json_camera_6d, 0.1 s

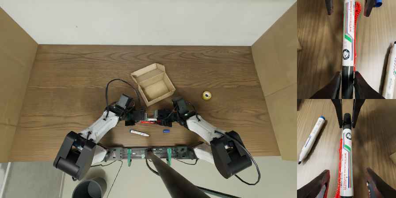R 43 118 847, -80 19 58, -1 -95 31, 44. L -54 120 852, 55 28 78, -1 94 -33, 15. Camera 903, 3 -32 -95
{"right": {"position": [0.043, 0.118, 0.847], "rotation": [-0.606, -0.238, -0.759, -0.008, -0.952, 0.305], "gripper": 0.044}, "left": {"position": [-0.054, 0.120, 0.852], "rotation": [0.833, -0.177, -0.524, -0.007, 0.944, -0.330], "gripper": 0.015}}

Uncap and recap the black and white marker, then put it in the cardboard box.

{"right": {"position": [0.049, 0.114, 0.826], "rotation": [-0.584, -0.166, -0.795, 0.001, -0.979, 0.203], "gripper": 0.045}, "left": {"position": [-0.057, 0.119, 0.852], "rotation": [0.833, -0.178, -0.524, -0.004, 0.945, -0.328], "gripper": 0.001}}
